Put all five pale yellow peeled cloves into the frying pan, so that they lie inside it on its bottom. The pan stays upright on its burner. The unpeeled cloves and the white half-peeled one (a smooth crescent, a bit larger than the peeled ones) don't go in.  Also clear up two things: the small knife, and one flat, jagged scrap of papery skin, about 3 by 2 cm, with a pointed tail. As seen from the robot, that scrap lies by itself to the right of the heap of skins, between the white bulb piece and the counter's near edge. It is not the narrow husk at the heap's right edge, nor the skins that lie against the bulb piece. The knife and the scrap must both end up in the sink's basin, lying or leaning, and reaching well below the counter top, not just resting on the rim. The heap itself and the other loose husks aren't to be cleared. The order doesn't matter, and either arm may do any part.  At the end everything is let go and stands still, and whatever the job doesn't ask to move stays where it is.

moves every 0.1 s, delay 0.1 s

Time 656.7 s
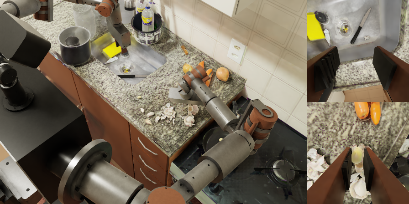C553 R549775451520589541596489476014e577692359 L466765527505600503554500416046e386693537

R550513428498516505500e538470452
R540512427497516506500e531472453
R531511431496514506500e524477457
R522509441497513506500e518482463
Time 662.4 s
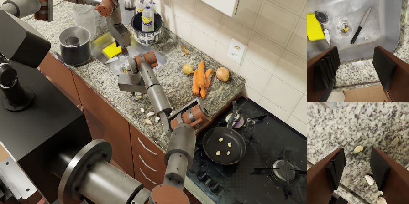C553 R488779469503596529599500488035e524713381 L466765527505600503554500416046e386693537

hold
R500503504
R501506507
R502508506
R501507506
R501508505
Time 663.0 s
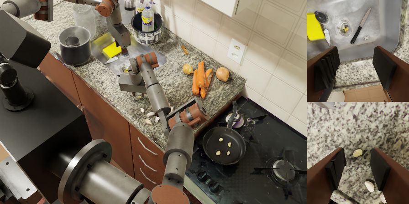C553 R489782471503596529599500488035e522712381 L466765527505600503554500416046e386693537

R500509503
R500510501
R500510501
R500509500
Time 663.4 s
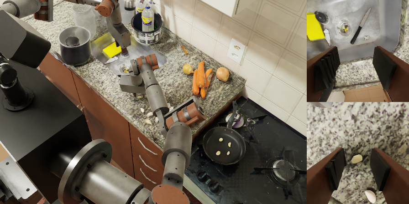C553 R490786473503596529599500488035e520712382 L466765527505600503554500416046e386693537

R500508500
R500506500
R500503500
R500501500500500499473
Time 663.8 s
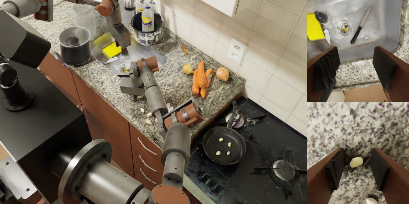C553 R490789473503596529599500488035e519713381 L466765527505600503554500416046e386693537

R499500500500500499473
R500500500500500500492
R500500500500500501492
R500501500500500500492
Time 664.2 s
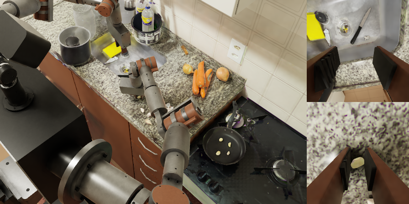C553 R489789473504596529599500488017e519712382 L466765527505600503554500416046e386693537

R500495500
R499488500
R501486500
R500486500
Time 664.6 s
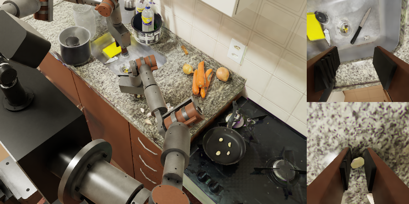C553 R489786473504596529599499488017e519712382 L466765527505600503554500416046e386693537

R501487500
R502487499
R503487498
R504488497
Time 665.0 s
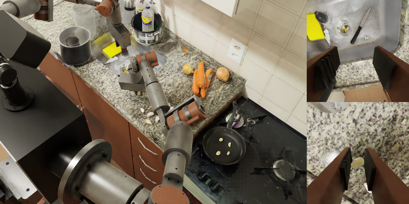C553 R489780472504596529599499488017e522711382 L466765527505600503554500416046e386693537

R503494499
hold
hold
hold
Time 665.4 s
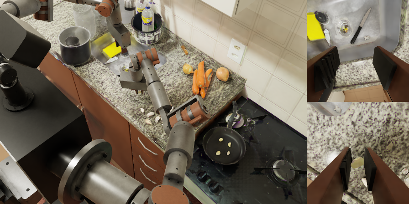C553 R490778472504596529599500488017e524710382 L466765527505600503554500416046e386693537

R505499501501500500490e506500499
R520494505504502498490e518497498
R539490509507505496490e533493496
R554487508509506495490e547488492
R565487501510506495490e559482486
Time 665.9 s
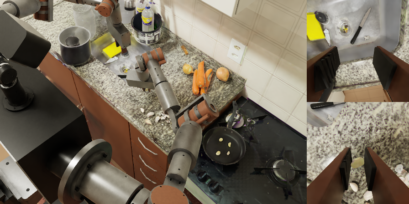C553 R501775474509593536599497483017e534708380 L466765527505600503554500416046e386693537

R573490490509506495490e567476480
R578495475506508496490e569470473
R579501459502509498490e568465465
R578507444499510500490e564461459
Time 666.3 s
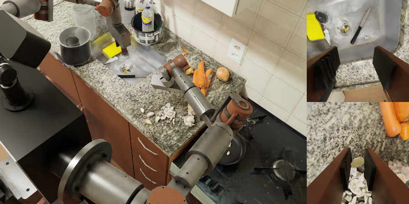C553 R531772467517588544596495472017e561697370 L466765527505600503554500416046e386693537

R574512431497512502490e558460453
R565514423495513503490e549463451
R554513423494514505490e539467453
R542511430494514505490e529472458
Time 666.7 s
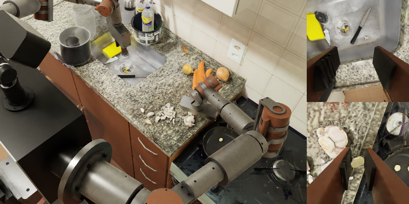C553 R559778436520591536589498455017e585682352 L466765527505600503554500416046e386693537

R529508444495511504490e519480468
R516504467497506503490e511488480
R507501488e504496493
R501500498
